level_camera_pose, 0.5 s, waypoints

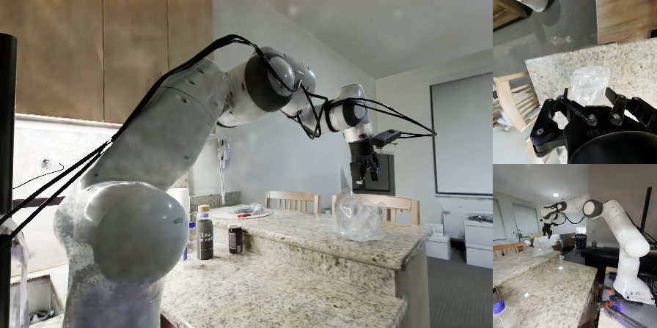R 428 68 834, 23 96 17, -77 29 -57, 88. Camera 381, 0 -3 100, 100 3 0
R607517459523596517423529443088

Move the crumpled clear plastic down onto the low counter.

R608529466522596519423529443088
